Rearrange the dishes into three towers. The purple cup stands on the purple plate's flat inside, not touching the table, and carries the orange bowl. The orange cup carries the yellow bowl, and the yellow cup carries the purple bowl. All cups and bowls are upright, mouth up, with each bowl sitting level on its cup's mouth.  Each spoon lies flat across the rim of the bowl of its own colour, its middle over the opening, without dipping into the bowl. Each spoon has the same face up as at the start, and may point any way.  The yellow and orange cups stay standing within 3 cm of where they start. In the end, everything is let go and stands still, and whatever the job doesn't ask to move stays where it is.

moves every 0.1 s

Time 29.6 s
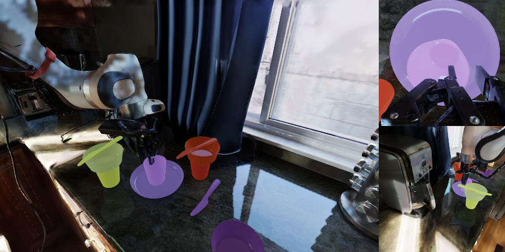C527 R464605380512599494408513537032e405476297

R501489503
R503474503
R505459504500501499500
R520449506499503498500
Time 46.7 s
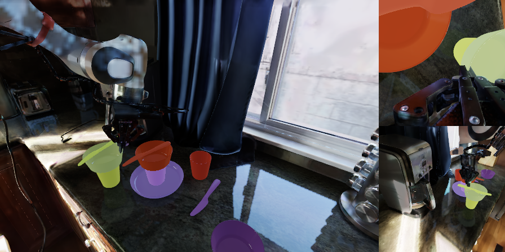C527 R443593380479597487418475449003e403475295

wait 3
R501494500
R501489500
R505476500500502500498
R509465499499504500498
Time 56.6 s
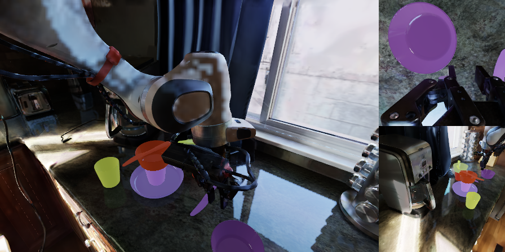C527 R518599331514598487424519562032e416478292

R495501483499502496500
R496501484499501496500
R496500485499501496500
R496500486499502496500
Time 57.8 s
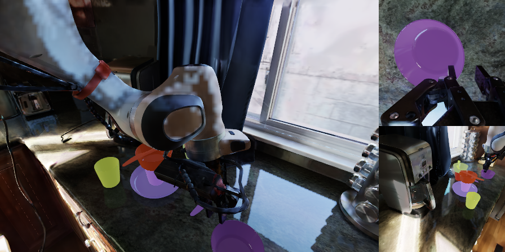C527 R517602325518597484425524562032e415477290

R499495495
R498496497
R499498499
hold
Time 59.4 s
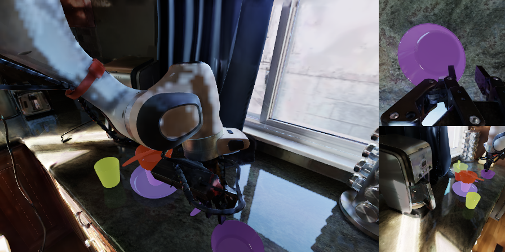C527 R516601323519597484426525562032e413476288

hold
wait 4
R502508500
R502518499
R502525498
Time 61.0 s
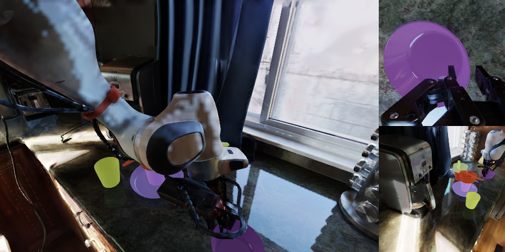C527 R518614323520596482425527561032e420480296

R496501499503502501500
R496501499503502501468
R496501499502502501468
R496501499502501501471
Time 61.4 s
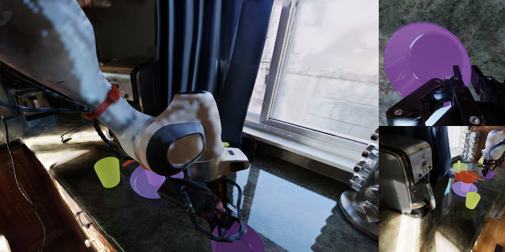C527 R519614323520597483426526562015e420480296

R496501500501500501481
R496501501501500501490
R496500501
R496500501
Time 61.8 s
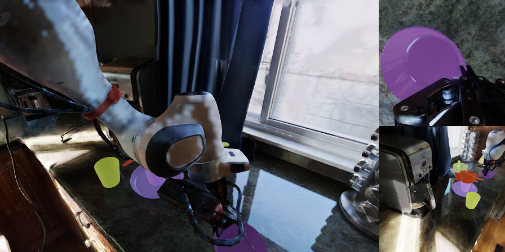C527 R518614322519597484427525563003e420480296

R496500501
R497500501
R497500500
hold
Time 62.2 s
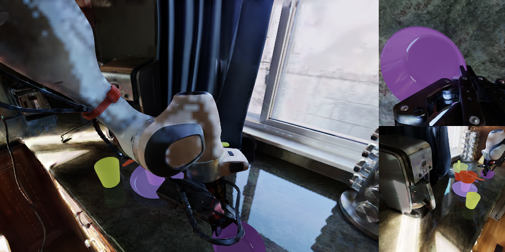C527 R518614323519597484426525563003e420480295

hold
R498495500
R497490501
R488479507
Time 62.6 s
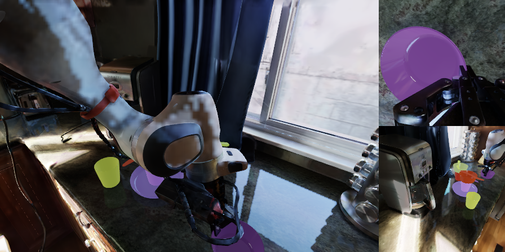C527 R517614323519597485426524562003e419479294

R480468513
R466455520
R456445525
R448442528
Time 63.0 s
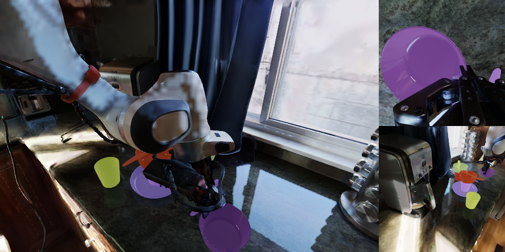C527 R508604330517597486425522562003e412476288

R444441529
R442445528498502498498
R442448527498502498498
R450456522498503497498
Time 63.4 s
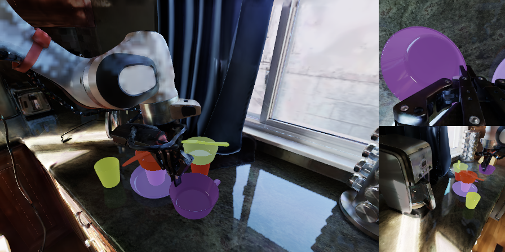C527 R490589342517598486424521561003e400473277

R457464518498503497498
R463469516498503497498
R475478510498503498498
R474479512498504498498
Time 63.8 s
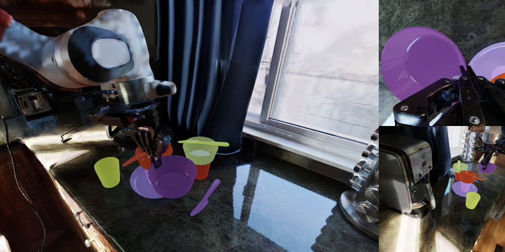C527 R478581348518597486423523560003e394472271

R472480515498504498498
R466478519498504499498
R472481516498504499498
R471480517499504499498
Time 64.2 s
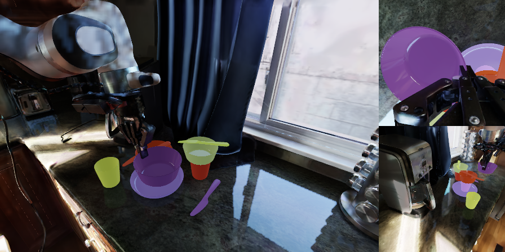C527 R468577353518597486423523560003e392472269

R471480519499504499498
R467479522499504499498
R473481519499504499498
R472482521499504499498
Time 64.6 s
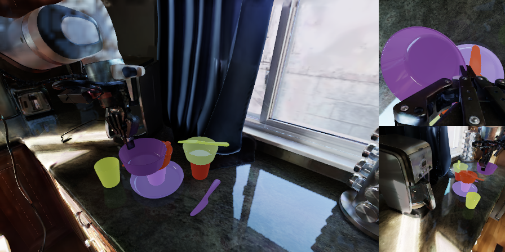C527 R458574358518597486423523560003e390472268

R471483522499505499498
R466483525498505499498
R473485521498504499498
R472488522498504499498
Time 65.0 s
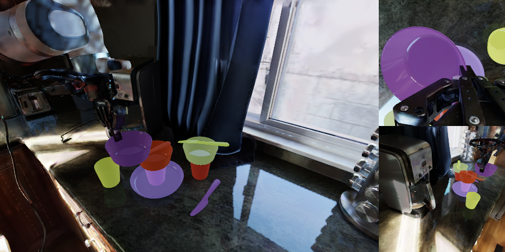C527 R448571364519597486423523560003e389472268

R470491524499504499498
R466492527499505499498
R473493523498505499498
R472498524498504499498
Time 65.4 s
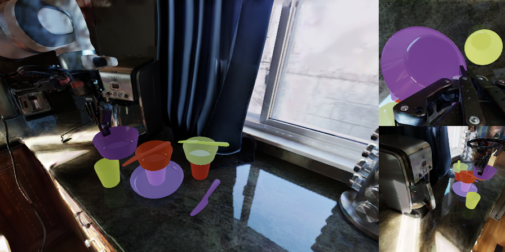C527 R438571370519597487423523560003e388472269

R472504526498504500498
R468508529498504500498
R474507526498505499498
R478514525498505499498
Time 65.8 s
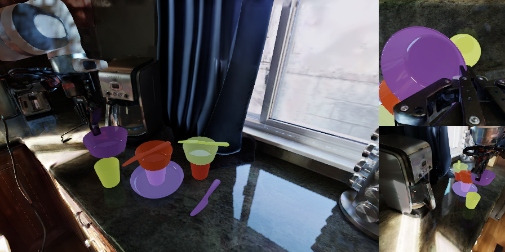C527 R428574374519597486423524560003e388472273

R482519523499504499498
R484522523499504499498
R486522522500504499498
R490517520500504499498
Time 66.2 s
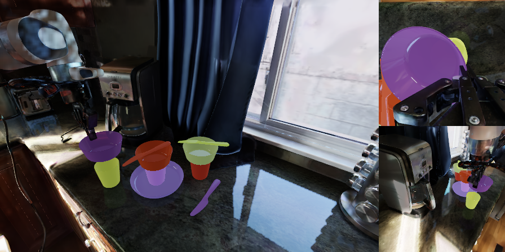C527 R423580377518597484424524560003e389472278

R494515517501504499498
R498512514501503499498
R499511513501503499498
R500510511501503499498
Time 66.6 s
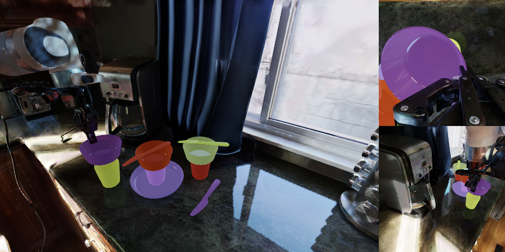C527 R421584379518597483424524560003e390472281

R500510510501503498498
R500510509501503498498
R500510509501503498498
R500509509501503498498
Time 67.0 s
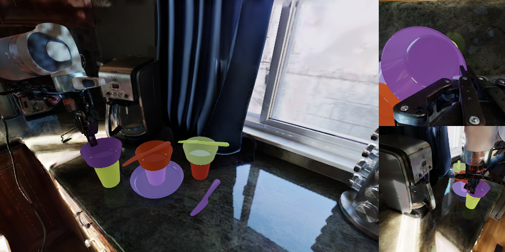C527 R421587379517597483424524560003e391472283

R501506509501503498498
R501503509501503498498
R502501509502503497498
R502500509502503497498
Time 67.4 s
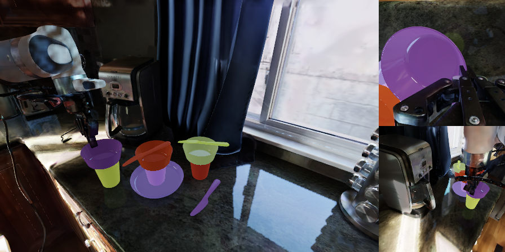C527 R421588380517597483424524560003e391472283

R502500508501503497498
R502500507501503497498
R502500507501502498498
R503500506
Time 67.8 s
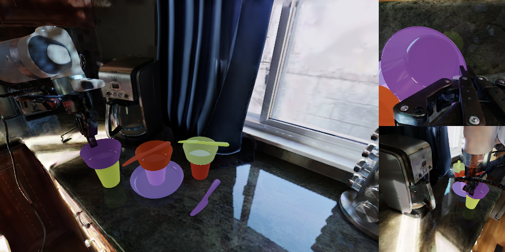C527 R420588381518597484425524562003e391472284

R504499505
R504499503
R503499502
R502499501
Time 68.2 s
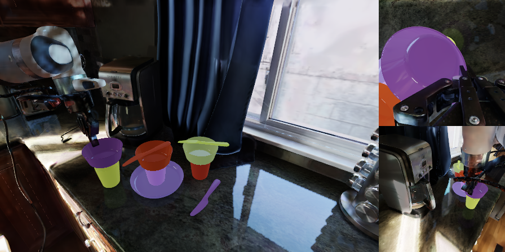C527 R421588382518597484426524563003e392473284

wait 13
R500504499
R500509499
R500512500
R500515501
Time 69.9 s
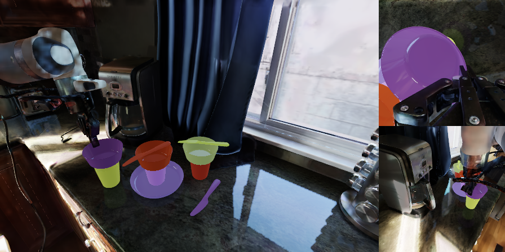C527 R421590382518597483426525562003e392473285

R500514501
R500513502
R500510503
R500508504
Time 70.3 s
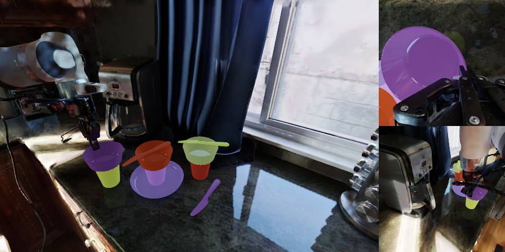C527 R421592381518597482426525562003e393473287

R500506504502500499530
R500505504502500499530
R500505504502500499528
R500505504502501499518
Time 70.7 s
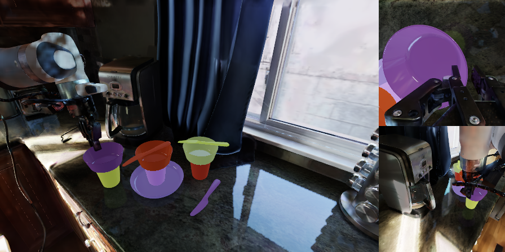C527 R421592381518597482425525561027e393473287

R499496504502501499509
R498487503
R501474500
R504463498
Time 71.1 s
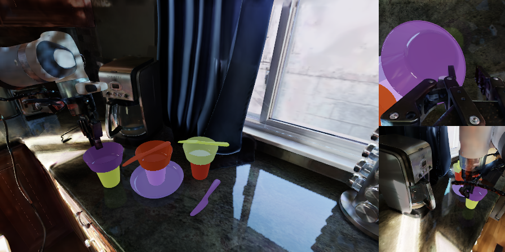C527 R422590383519597484426525562033e393473287

R515461489501500501500
R526462481
R534466474500499503500
R539473471500498504500
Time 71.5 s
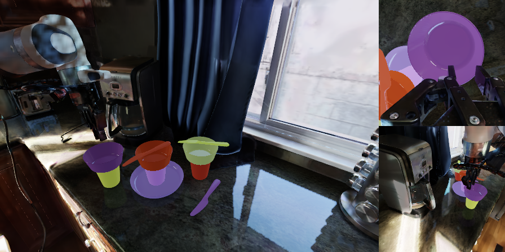C527 R429581381520597486426524563033e392472281

R540478470500497505500
R539482469501497505500
R526487474500498504500
R525490474501498504500
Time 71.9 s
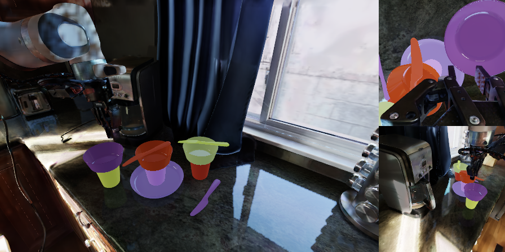C527 R442576375518598487425522562033e392472276

R527491475501497505500
R534491473502497505500
R527493478502498504500
R528495479502498504500
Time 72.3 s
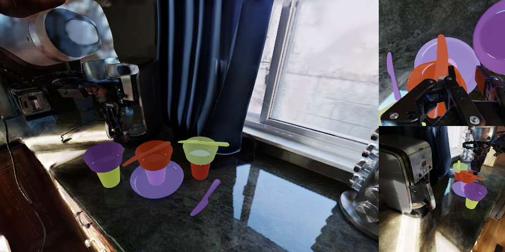C527 R452575369515598488423520561033e392472274

R530497481503497504500
R536498480503496505500
R529498484503497504500
R531500485503497504500
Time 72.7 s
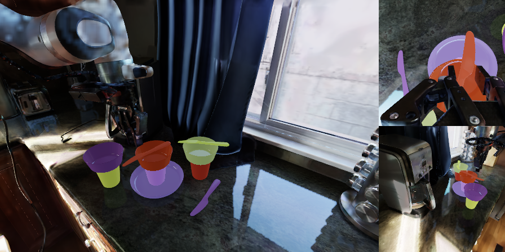C527 R462575363513599489422517560033e393472273

R533502487504497504500
R538504486504497505500
R531504490503498504500
R533507491503498505500
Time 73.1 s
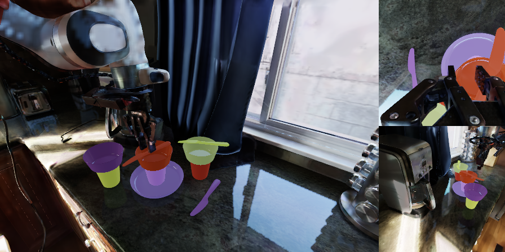C527 R472576358511599491420514559033e395472273

R535509494503497505500
R541512493504497505500
R534509495503498504500
R535513495503498504500
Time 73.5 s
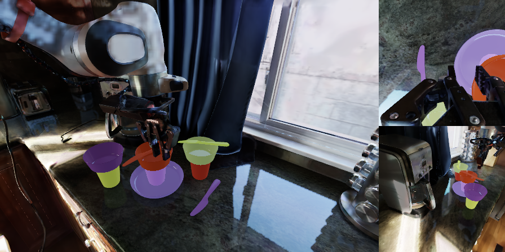C527 R482580354509599493419511558033e399472277

R535516496503497504500
R540520495504497505500
R533516497503498504500
R533520497503498504500
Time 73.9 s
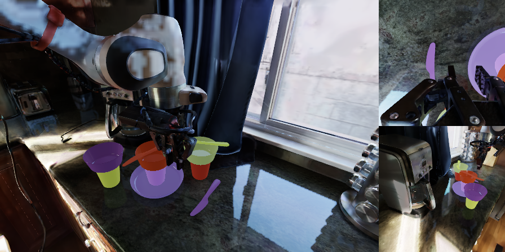C527 R491585351506600495418508556033e404473282

R533523499503498504500
R536528499504497504500
R530522500503498503500
R530526500503498503500
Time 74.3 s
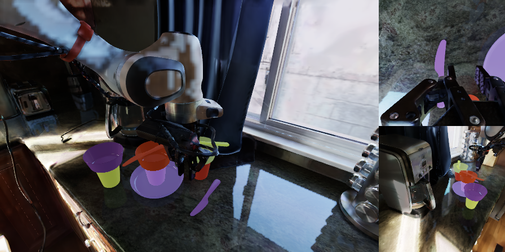C527 R499593349504600496417505555033e409475289

R527527502503498503500
R525527502503498503500
R524526502503498503500
R520520502503498502500
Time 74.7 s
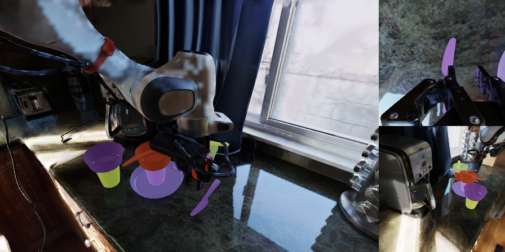C527 R504601349501600497416503554033e414478295

R517516503503499502500
R514512504
R512510504
R511509504
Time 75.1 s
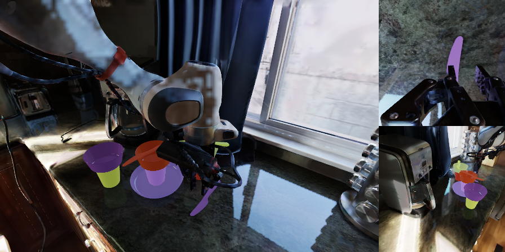C527 R507605349501600497416502554033e417480298

R510508504
R510508504
R510508504503499501500
R509507504503499501500
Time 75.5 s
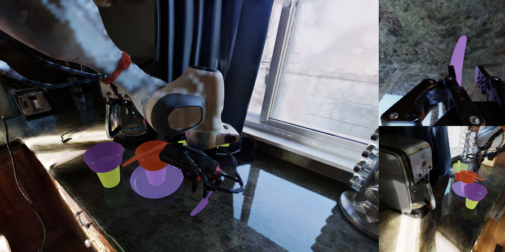C527 R508608349501600497416502554033e419481300

R508504504
R506502504
R505500504
R505499504503500501500
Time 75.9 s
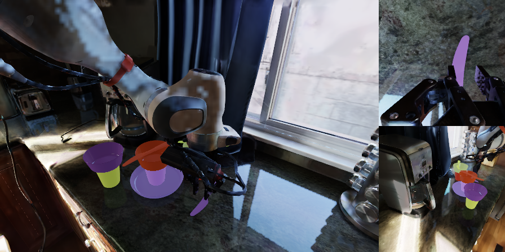C527 R509609349500600498416502554033e420481301

R505499504503500501500
R504499504
R502500503
R500501502
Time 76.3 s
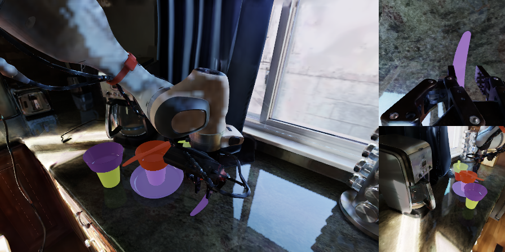C527 R510609349500600500416500554033e420482301

hold
hold
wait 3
R500507500
R500515500
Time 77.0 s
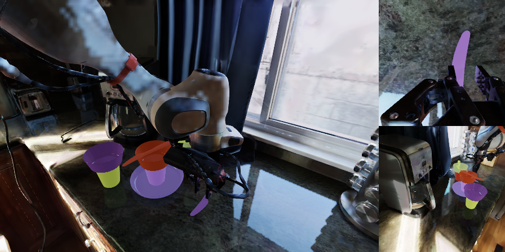C527 R510610350500600500416500554033e421482301

R500521500
R500524499
R500524499
R500521499
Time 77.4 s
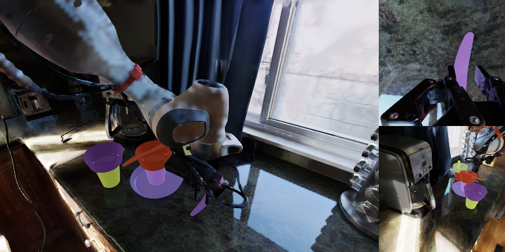C527 R510616350499600500416499554033e423484304

R499517499
R499513499
R499510499
R499507499
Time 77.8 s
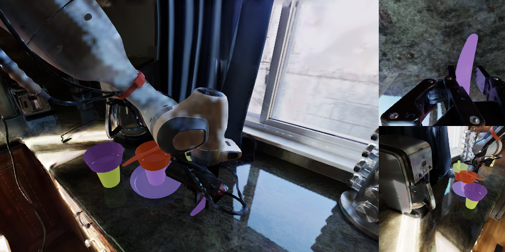C527 R510620350499600499416500554033e425486306

R499506499
R499506500
R499506500
R499506500
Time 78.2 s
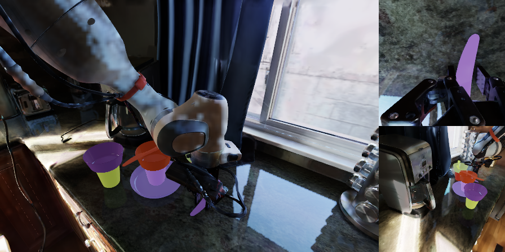C527 R510621350499600499416499554033e425486307

R499506499
R498507499
R498507499500499499468
R498507499500499499468
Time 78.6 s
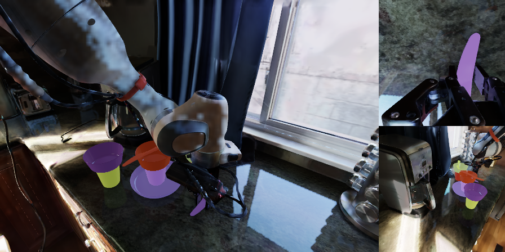C527 R511621350500600500416500554026e426486307

R497507499500499500471
R496507499500499500478
R496507499500500500478
R496507499500500500478
R496507499
R496507499
R496507499
R496507499
R496500499
R496494499
R492487490
R488481481
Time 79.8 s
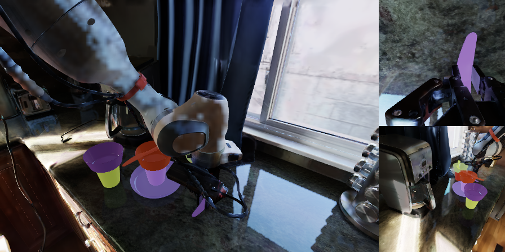C527 R511621350500600500416500554022e425486305

R478467467
R468456455499498500490
R454445453
R457455464
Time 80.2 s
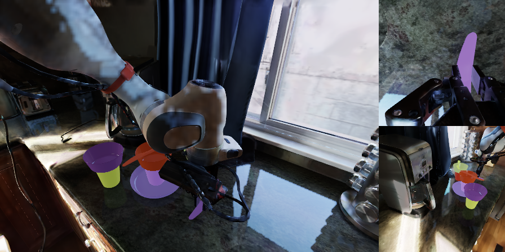C527 R509613342501600500415501552022e420481299

R450452469
R443452476
R435448479499500501490
R428446488
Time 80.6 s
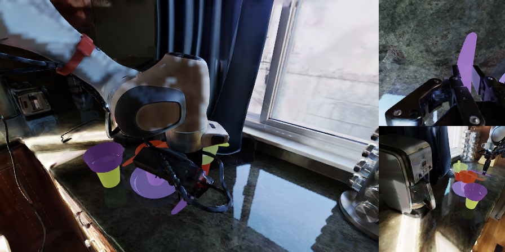C527 R498600336500600500414500551022e408474284

R442460492
R440462495499500500490
R437466499
R430464504498500500490
